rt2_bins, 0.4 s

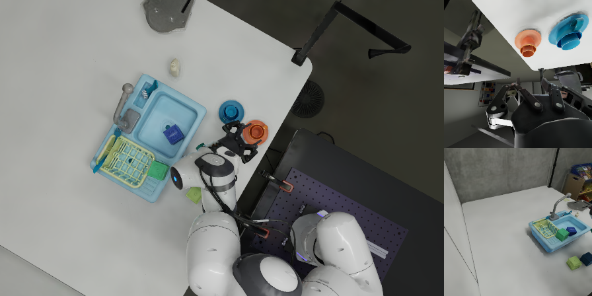R 337 -204 162, -40 -69 -60, 86 -51 0, 62. Camera 391 -66 1319, 1 -4 -100, -88 -48 1

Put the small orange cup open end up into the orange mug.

0 128 128 128 128 128 128 76
